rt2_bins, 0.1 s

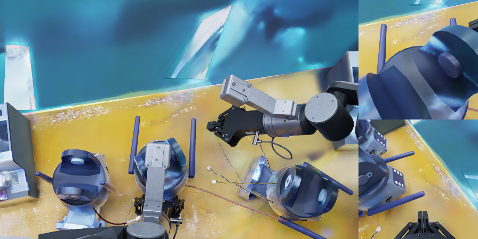R 409 -36 92, 22 71 -67, 88 -44 -17, 0. L 281 97 49, 38 -9 -92, -24 -97 0, 60. Camera 181 73 1004, 27 -4 -96, -16 -99 0

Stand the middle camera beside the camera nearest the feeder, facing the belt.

0 128 128 128 128 128 128 255 128 128 128 128 128 128 84
